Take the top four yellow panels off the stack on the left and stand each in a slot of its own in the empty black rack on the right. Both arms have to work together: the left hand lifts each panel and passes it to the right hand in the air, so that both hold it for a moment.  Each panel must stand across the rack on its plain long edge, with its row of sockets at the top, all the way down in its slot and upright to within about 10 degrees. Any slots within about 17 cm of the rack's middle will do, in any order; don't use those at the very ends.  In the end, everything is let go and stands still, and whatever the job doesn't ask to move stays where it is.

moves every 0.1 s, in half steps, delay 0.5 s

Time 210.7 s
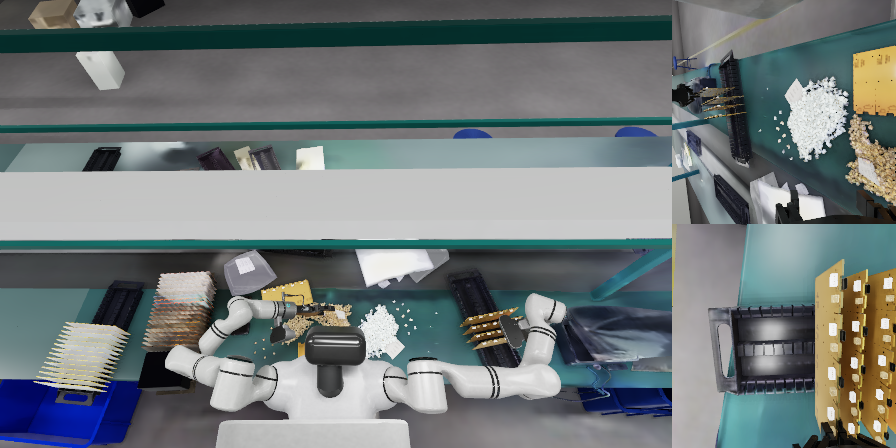C556 R654799330523597505481500598006e608717281 L482786350578560518438578504063e382753300

R501506498
R499508497
R499506497
R499506497
R501504498
hold
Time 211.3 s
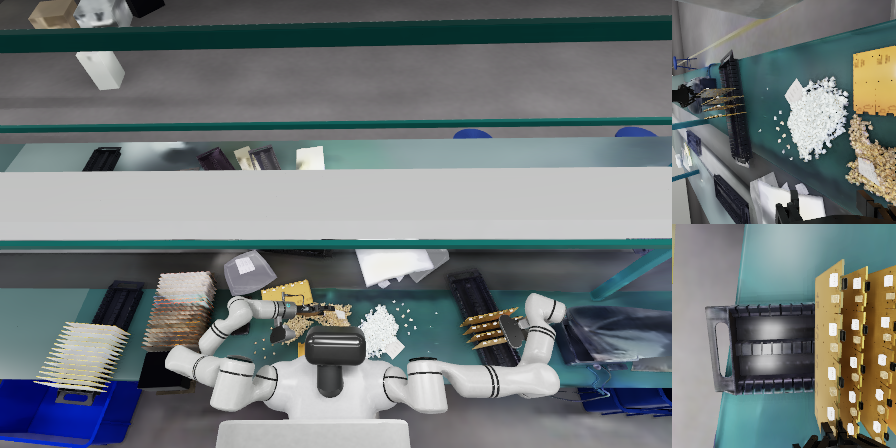C556 R654800331523597505481500598007e608718282 L482786350578560518438578504063e382753300

hold
hold
hold
hold
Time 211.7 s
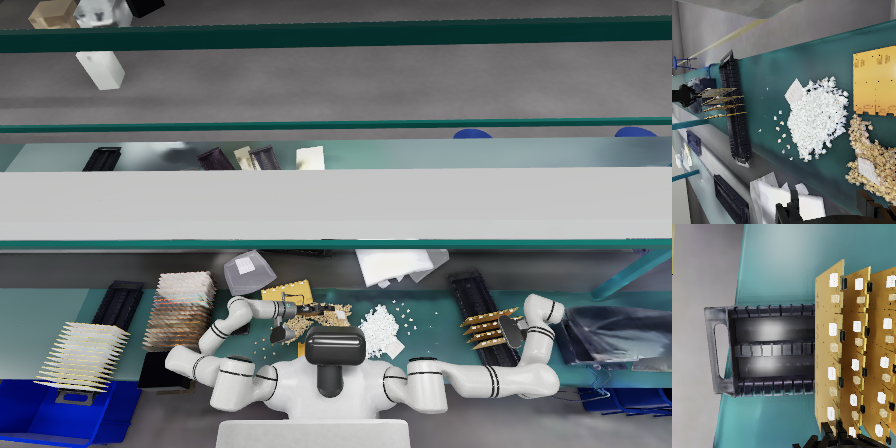C556 R654801331523597505481500598007e608718282 L482786350578560518438578504063e382753300

hold
hold
R500502500
hold
R500502500
R500502500
R500504500
R500504500
hold
R500502500
R500504500
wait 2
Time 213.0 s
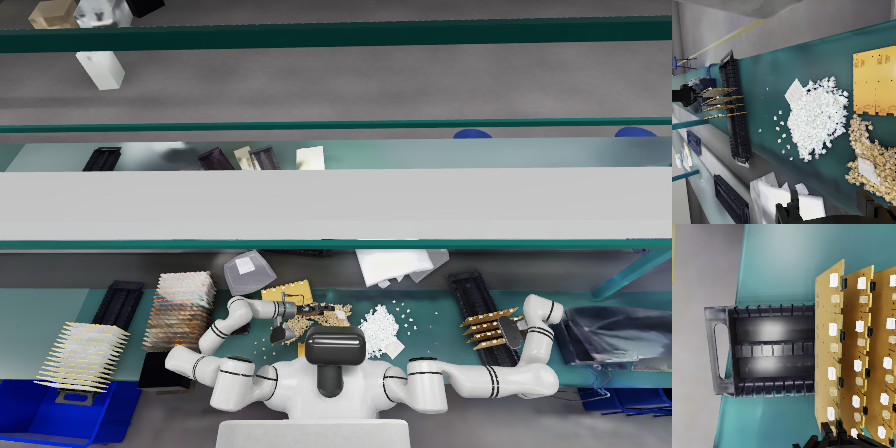C556 R654801330523597504481500598007e608719282 L482786350578560518438578504063e382753300

hold
hold
R500508500
R500516500
R498520499
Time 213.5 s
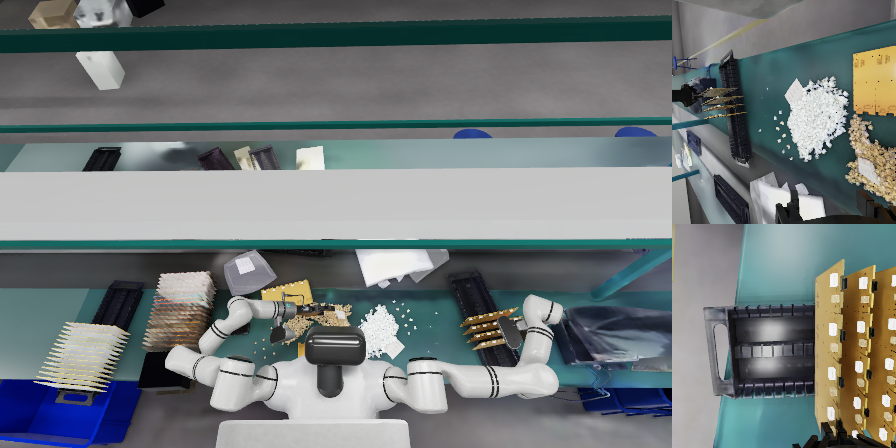C556 R654802330524597504481500598007e608719282 L482786350578560518438578504063e382753300

R499518502
R500514500
R500508500
R500504500
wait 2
